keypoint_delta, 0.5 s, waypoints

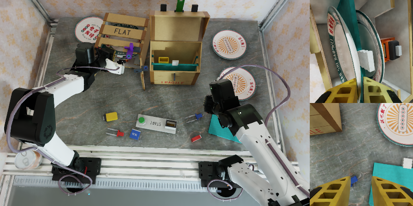R 226 711 241, 7 87 49, 99 2 -17, 28. L -194 735 485, 41 50 76, -22 87 -45, 6. Camera 844, -1 95 32, 100 1 0

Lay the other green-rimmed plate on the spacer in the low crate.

R500500500495500500504500499 L490487482498503499499496503
